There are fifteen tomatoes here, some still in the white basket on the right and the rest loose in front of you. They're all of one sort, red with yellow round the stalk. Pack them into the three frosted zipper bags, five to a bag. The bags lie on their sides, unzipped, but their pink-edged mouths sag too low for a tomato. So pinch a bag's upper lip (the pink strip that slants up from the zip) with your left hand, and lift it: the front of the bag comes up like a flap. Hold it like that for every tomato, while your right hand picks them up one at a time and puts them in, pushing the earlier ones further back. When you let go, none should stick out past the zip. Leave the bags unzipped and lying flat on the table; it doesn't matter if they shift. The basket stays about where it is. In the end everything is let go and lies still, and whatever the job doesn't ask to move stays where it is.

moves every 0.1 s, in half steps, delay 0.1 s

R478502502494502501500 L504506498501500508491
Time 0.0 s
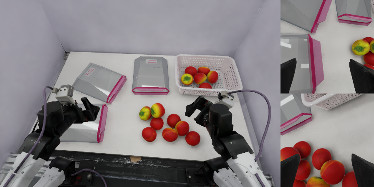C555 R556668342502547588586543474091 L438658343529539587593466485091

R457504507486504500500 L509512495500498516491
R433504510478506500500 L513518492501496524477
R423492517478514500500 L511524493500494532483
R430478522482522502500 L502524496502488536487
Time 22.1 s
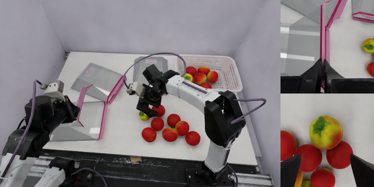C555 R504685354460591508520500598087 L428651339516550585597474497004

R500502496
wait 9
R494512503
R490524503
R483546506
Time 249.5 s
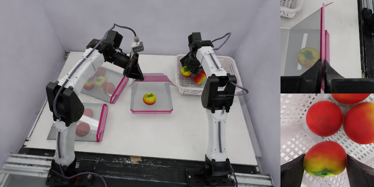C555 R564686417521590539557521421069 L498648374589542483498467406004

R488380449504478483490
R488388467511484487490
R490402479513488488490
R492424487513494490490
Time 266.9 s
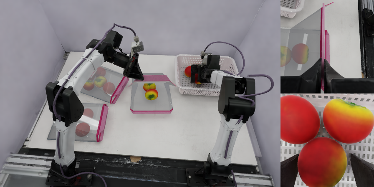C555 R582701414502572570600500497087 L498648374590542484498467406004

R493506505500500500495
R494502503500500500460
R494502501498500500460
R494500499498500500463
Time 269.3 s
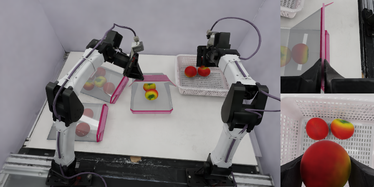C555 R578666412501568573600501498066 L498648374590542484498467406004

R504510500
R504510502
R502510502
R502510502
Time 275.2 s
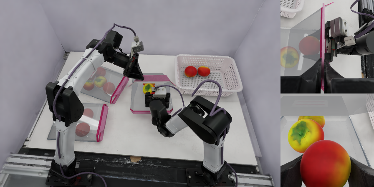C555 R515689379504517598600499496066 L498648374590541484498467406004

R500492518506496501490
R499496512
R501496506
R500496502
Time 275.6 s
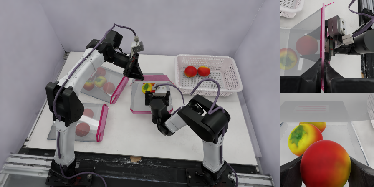C555 R514689381503515599600500497066 L498648374590541484498467406004

R501494494502498500520
R501494488502498500520
R501494490502498500519
R507494491
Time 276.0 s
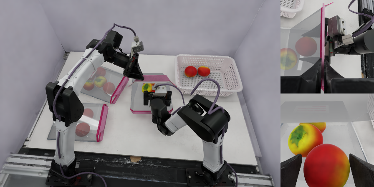C555 R514688381503515599600500497084 L498648374590541484498467406004

R507494491
R505494491
R505494491
R507494491
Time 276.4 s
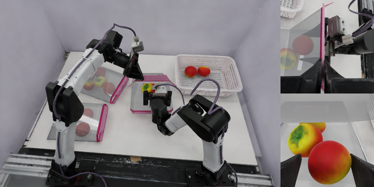C555 R514688381503515599600500497085 L498648374590541484498467406004

R507496491
R505496493
R502494496
hold
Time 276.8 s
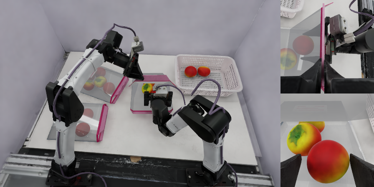C555 R515688381503514599600500497085 L498648374590541484498467406004

hold
hold
R500504498
R500504500
R498504500
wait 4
R500494478492500499500
R499482458484500500500
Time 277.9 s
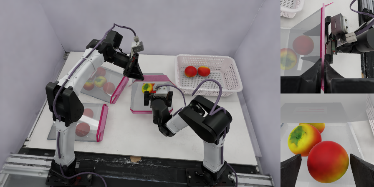C555 R515687380503514599600500497085 L498648374590541484498467406004

R498470432476502499500
R505464419470504501500
R512480410462506498500
R520512431463508492500
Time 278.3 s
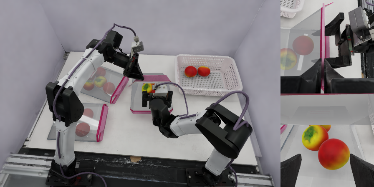C555 R512679373499518598600503501085 L498648374590541484498467406004

R533520432461510490500
R536510431461512490500
R541488421461512494500
R533476440472512499500
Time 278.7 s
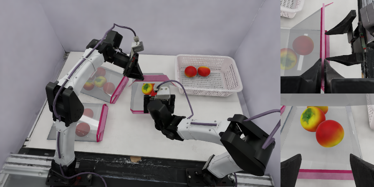C555 R514678362499533594600501500085 L498648374590541484498467406004

R555480451476516499500
R578496461475518497500
R596494461475520497500
R577490471482516500500
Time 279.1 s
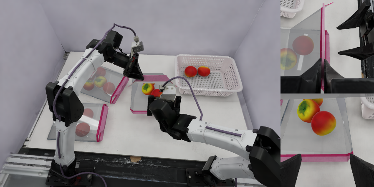C555 R519672353501543590600503497085 L498648374590541484498467406004

R581490483484516502500
R583500489484514502500
R596498493484518504500
R578500493488514503500
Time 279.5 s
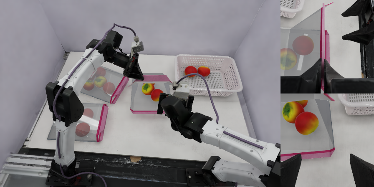C555 R531667352507547588599507488085 L498648374590541484498467406004

R574504496486512502505
R577512503484510500505
R594512509482514502500
R573508506484510502500
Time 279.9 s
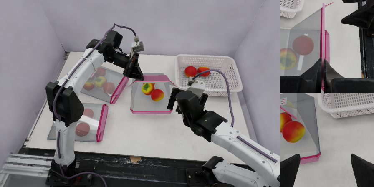C555 R544664353513548587597512479090 L498648374590541484498467406004

R558502518485510506500
R552500532485510508500
R560490550487514512500
R549486543491512509500
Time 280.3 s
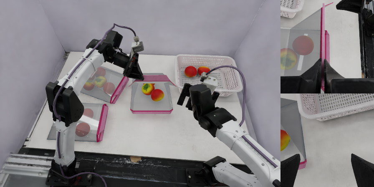C555 R553664355518552583595513472090 L498648374590541484498467406004

R532486553491512511500
R524486566491512513500
R530486583492518515500
R530490567493518513500
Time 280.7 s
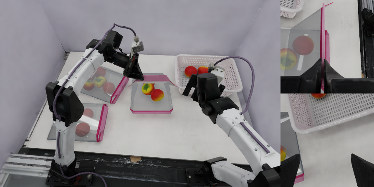C555 R562662365523557579591516462090 L498648374590541484498467406004

R522494568494518515500
R514496573496520517500
R518498591494524519500
R516504571494522515500
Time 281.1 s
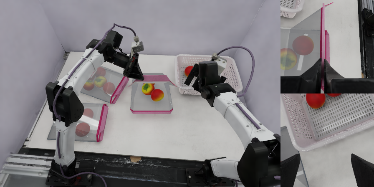C555 R565661376526560576587519455090 L498648374590541484498467406004

R516512569494522515500
R516518569494522515500
R520522584494526515500
R520524568493524513500
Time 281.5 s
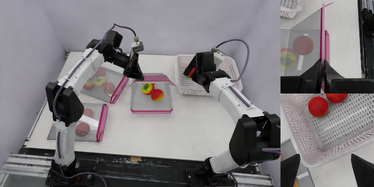C555 R565663388528563573582523448090 L498648374590541484498467406004

R517532564493524513500
R517534562493526513500
R519538578495528513500
R523536562495524509500
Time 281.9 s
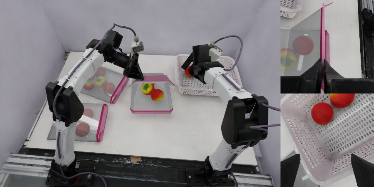C555 R565667399529566569577527442090 L498648374590541484498467406004

R524544554493524507500
R524542548493524507500
R522536556495524507500
R522540548494522505500
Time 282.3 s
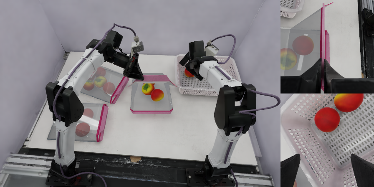C555 R564672409531568566572529437090 L498648374590541484498467406004

R524538534492520503500
R525532523494520503500
R525524521496518502500
R524522517496516500500
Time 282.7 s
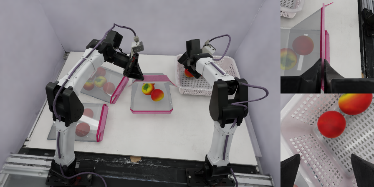C555 R564677414532570564568530433090 L498648374590541484498467406004

R524522515496516500500
R524524515494514501500
R524524513494514501500
R524524515494514501500
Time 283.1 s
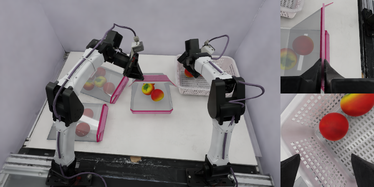C555 R564678417533570563566531432090 L498648374590541484498467406004

R523522509494514499500
R525518505494512499500
R524514499494512499500
R524512497496510498500
